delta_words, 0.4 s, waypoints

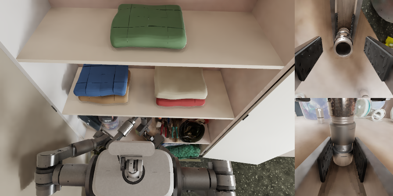R -8 1451 586, -73 17 66, 67 0 74, 26. L -10 1390 587, 1 100 1, -62 1 -79, 57. Camera 1470, 1 82 57, 100 -1 0

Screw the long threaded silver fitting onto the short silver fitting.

R right 0 tipaway 0 close 15 L right 2 down 11 near 2 close 10
